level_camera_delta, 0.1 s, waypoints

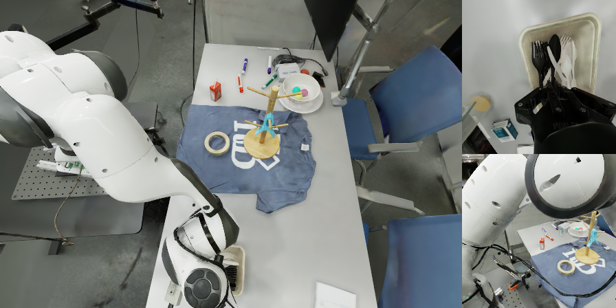R -52 813 -43, 0 100 0, 26 0 96, 15. Camera 856, 0 89 45, 100 0 0

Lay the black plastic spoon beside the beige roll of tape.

R498499501500499501500
